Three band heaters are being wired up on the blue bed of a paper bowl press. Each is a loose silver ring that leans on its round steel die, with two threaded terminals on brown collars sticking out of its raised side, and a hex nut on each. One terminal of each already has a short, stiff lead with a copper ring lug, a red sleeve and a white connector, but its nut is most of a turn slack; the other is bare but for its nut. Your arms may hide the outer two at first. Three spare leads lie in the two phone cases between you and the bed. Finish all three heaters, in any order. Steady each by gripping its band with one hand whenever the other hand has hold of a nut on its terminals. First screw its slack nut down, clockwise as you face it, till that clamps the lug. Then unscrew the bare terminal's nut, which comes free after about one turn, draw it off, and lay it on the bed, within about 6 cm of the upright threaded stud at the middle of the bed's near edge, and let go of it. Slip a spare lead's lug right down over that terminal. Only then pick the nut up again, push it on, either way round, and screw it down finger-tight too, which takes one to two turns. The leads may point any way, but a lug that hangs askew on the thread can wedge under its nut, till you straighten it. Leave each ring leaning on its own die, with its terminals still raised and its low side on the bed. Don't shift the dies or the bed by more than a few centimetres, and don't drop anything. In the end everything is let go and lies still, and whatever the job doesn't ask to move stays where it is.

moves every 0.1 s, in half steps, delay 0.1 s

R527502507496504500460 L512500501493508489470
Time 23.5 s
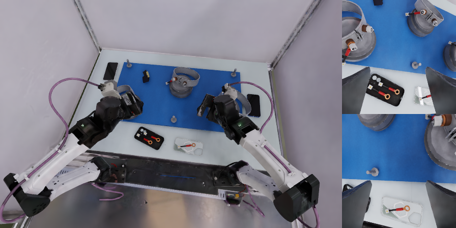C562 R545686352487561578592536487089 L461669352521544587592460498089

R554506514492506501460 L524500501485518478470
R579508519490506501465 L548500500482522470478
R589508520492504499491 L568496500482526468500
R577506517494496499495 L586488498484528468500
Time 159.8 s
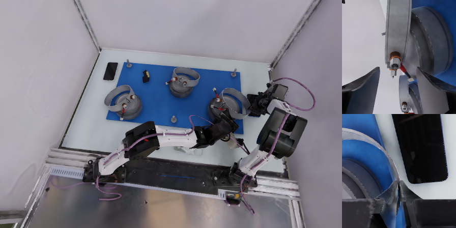C562 R610719373498581559587530461005 L570702352567540562482591462058

L493492513390428390500
L494486519390428388500
L494480521390428386500
L498476518391428384500
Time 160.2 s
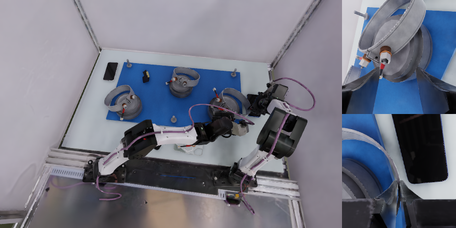C562 R610719373498581559587530461005 L568703352565541563537556426058

L502478514391430384500
L503486510392432386500
L501496510390432386500
L503498512390432386500
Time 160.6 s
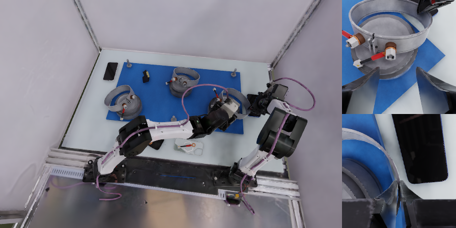C562 R610719373498581559587530461005 L568700352565541564573489432058

L504494516391432384500
L506486517393432384500
L508478517393430382500
L508472519395430380500
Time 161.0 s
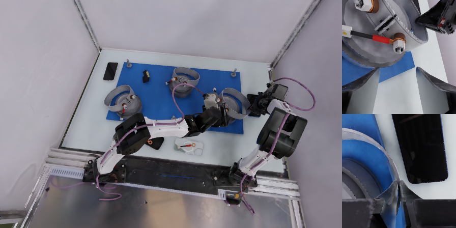C562 R610719373498581559587530461005 L567703352564544563564425486058

L499472528413440398500
L490476537432450418500
L491474541457464445500
L496474535466470452500
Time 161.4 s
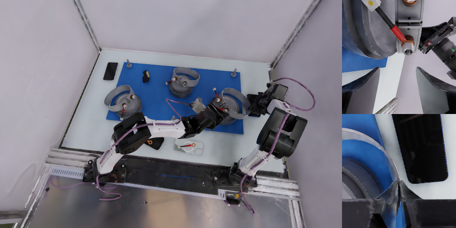C562 R610719373498581559587530461005 L566703353565544563537410524058

L503476524470474455500
L507486521471474459500
L505494526473476463500
L505500528476478469500
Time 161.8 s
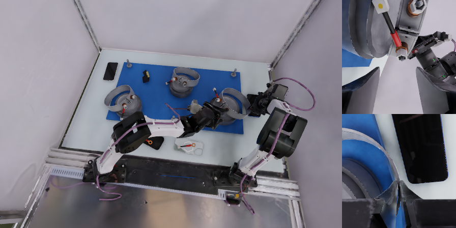C562 R610719373498581559587530461005 L567701355566541563518410540058

L508506529483482476500
L508514531488486483500
L510520531493488491500
L510522531497490494500
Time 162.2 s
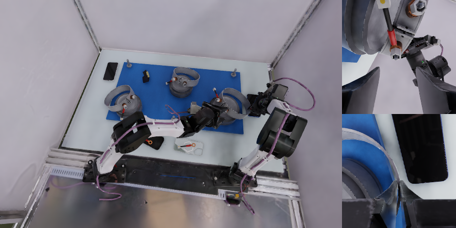C562 R610719373498581559587530461005 L568699355567540563508413548058

L510524531500490496500
L506530530500492500500
L503532528500492500500
L503530528500492500500
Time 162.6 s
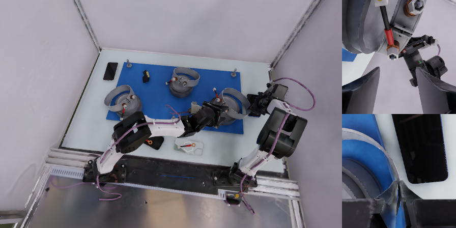C562 R610719373498581559587530461005 L568698356567540563506413548058

L503530528500492500500
L503528526500492500500
L500520518502494500500
L499504510
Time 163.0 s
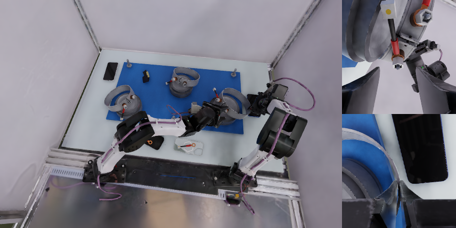C562 R610719373498581559587530461005 L569703359565541564506413549058

L501490506
L500488502
L500492500
L500496498
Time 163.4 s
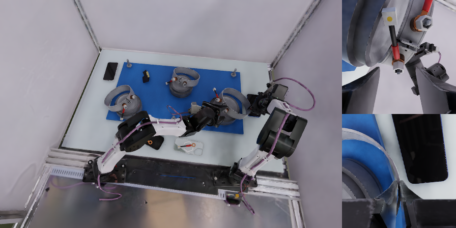C562 R610719373498581559587530461005 L569702360565539565504413548058

hold
L500498498
L500498498
L500498496
hold
L500498496
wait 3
L500498498500502502460
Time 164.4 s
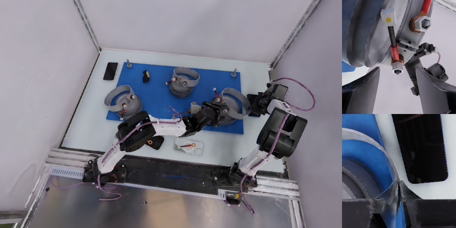C562 R610719373498581559587530461005 L569702360565539566504412548058

L500498498500502502460
L500498498500502502460
L500498498500502502481
L500498498500500502485
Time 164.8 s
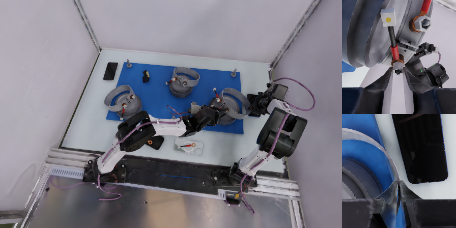C562 R610719373498581559587530461005 L569702360565539566504412548015

L500498498500500502486
L500496498509506511486
L500496498521512522490
L500496498535520538490
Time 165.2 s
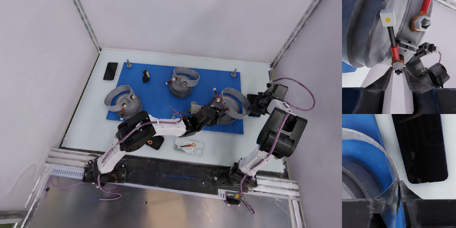C562 R610719373499581559587530461005 L569702360564539566507411545015

L502496498546528549490
L502496498553532558490
L500496498558534562490
L500496498558536564490
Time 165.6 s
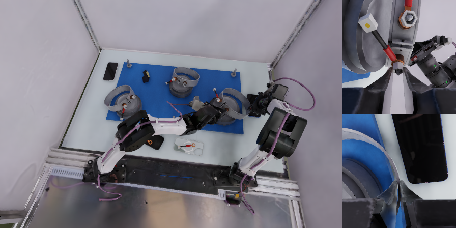C562 R610719373499581559587530461005 L569702360564539566533408522015

L500496498560536563490
L500496496560536565490
L500498498560536565490
L500498498560536565490
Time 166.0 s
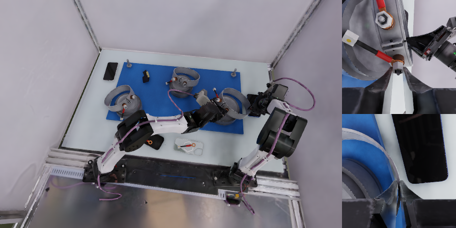C562 R610719372498581559587530461005 L569701360564539566559420490015

L500498498562534565490
L500500500562534563490
R502498502 L502500502562534563490
R504498503 L503500506564532563490
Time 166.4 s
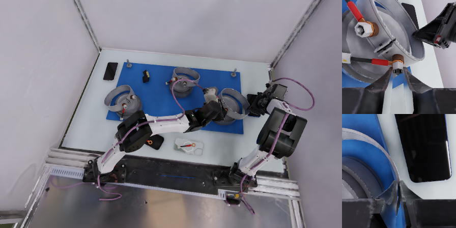C562 R608719372497581558587531461005 L569700359565540565574447459015

R506498503 L503502508564532563490
R508498503 L503502508566532563490
R508496503 L503502508566530563490
R506498503 L503502508566530563490
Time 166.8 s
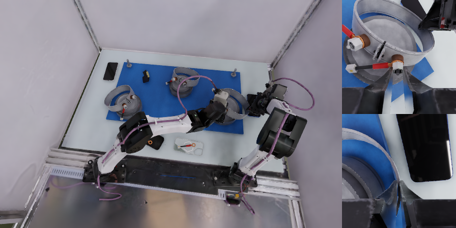C562 R608719372496581558587531462005 L569700359565540564574486434015

R506498503 L503502510568532564490
R506498503 L503502508571534568490
R506498503 L503506506573534570490
R506498503 L503506506575534572490
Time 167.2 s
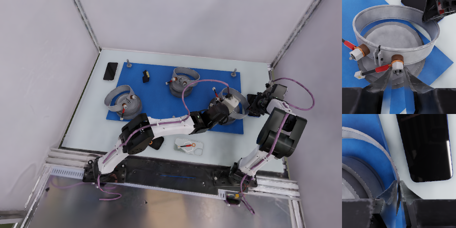C562 R608719372497581558587531462005 L570700359565540564563518425017

R506498503 L503506506575534572490
R506498501 L503504508575536572490
R506498503 L503504508573534572490
R506498503 L503504508573534570490
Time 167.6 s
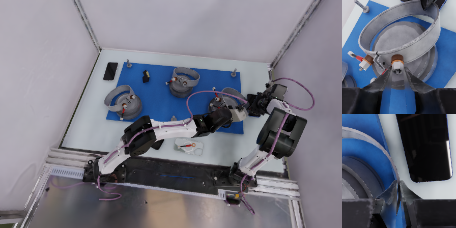C562 R608719372497581558587531461005 L570700358566540564537557426018

R504496503 L503502510570532566490
R504496503 L505502505561526555490
R502496504 L508502501549518542490
R502496504 L510502499542514533490
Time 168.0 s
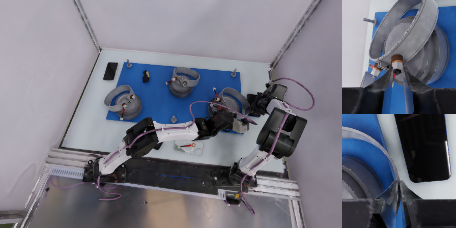C562 R609719372498581558587530461005 L570701358566541563508579440016

L510502497536510528490
L508502497529508521490
L508502497522504515490
L508502497518502512490
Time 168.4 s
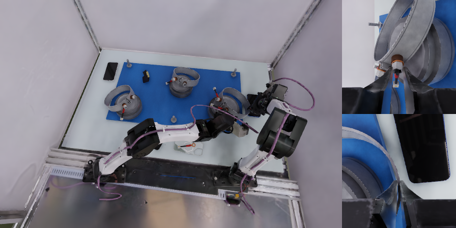C562 R609719372498581559587530461005 L570701358565541564499585447016

L508502497515502510490
L508502497515502508490
L508502497513502507490
L506500497508502503490
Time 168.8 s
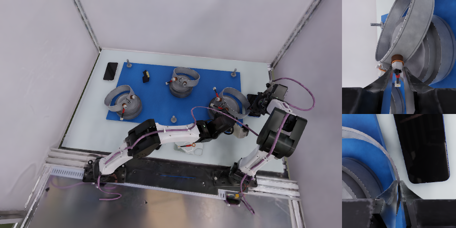C562 R610719373498581559587530462005 L571701358564540566496587451017

L506500499
R496500498 L504498500
R496500498 L504498500
R496500498 L504498498
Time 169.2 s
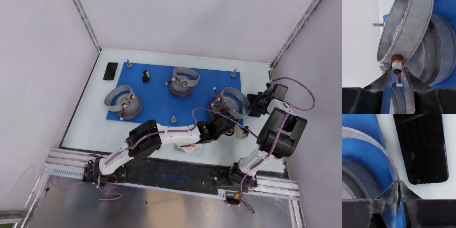C562 R610719373498580559588530462005 L571702358564539566494588454017

R496500498 L504498498
R496500498 L504498498
R496500498 L504498500
R496500498 L504498500
R496500498 L504498500
R496500498 L504498498
R496500498 L504498500498500496540
R496500498 L504498500498500496540
R496500498 L502498500498500496538
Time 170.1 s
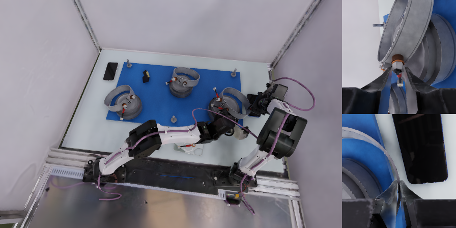C562 R610719372499581558588529461005 L572700357565538566494589455054

R494498501 L496508502
R494498501 L489520505494498503500
R496498500 L488522503494498503500
R496498500 L488520503494496503500
